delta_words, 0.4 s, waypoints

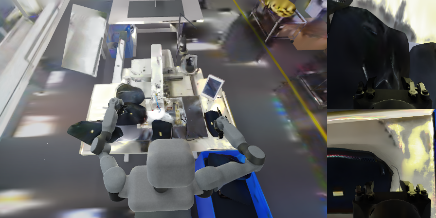R 505 1402 559, 21 97 9, 8 8 -99, 63. L -389 1322 799, -7 92 40, -15 -40 90, 58. Camera 1439, 0 86 51, 100 0 0

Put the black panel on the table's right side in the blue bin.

R right 6 down 4 near 6 tipnear 1 ccw 1 tipleft 1 open 1 L down 2 away 1 cw 1 close 1
